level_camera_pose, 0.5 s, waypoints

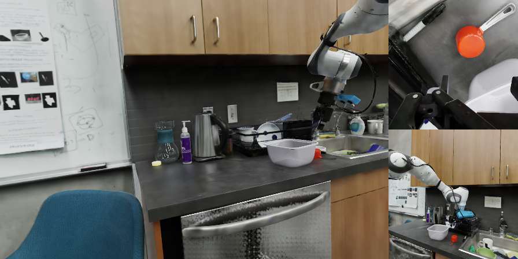R 554 146 983, -33 94 7, -22 0 -98, 80. Camera 282, -1 11 99, 100 8 0
R639537496467594507478500402080

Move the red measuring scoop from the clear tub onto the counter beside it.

done
